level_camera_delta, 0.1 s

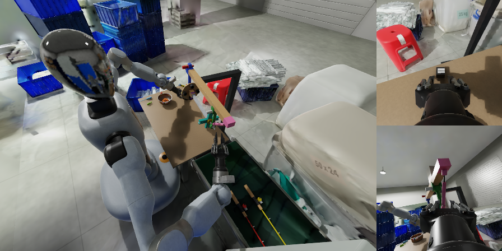R 163 636 481, 2 -37 93, 96 26 8, 28. L -20 893 1103, 69 72 9, 14 0 -99, 43. Camera 1304, 0 76 65, 100 0 0

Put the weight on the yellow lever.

R500500500500500500499 L500500501500500500496
